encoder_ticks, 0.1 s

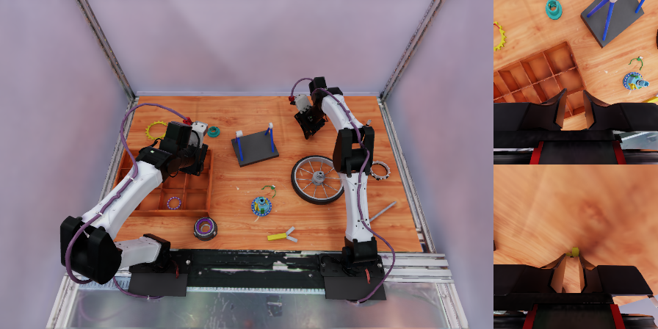R joints 8 146 132 -61 -10 -32, 516 -218 16, 22 22 -95, 67 -75 -2, 26. L joints -21 69 55 -37 -1 0, 283 198 152, 59 -22 -78, -35 -94 0, 37. Camera -181 8 936, 51 3 -86, 2 -100 -2
2142,3707,3545,1356,1930,1681,26,1810,2831,2674,1628,2037,2047,37

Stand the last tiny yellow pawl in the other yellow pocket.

2142,3697,3563,1336,1930,1681,0,1810,2831,2674,1628,2037,2047,36
